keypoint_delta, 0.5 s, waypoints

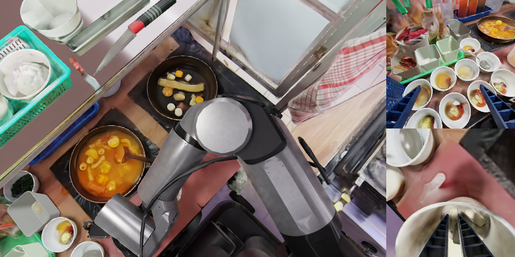R -166 699 -147, -21 95 -24, -1 24 97, 14. L -388 543 -407, -29 59 76, 93 0 36, 101. Camera 721, 0 97 24, 100 0 0

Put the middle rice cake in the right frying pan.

R500500501500502509500498491
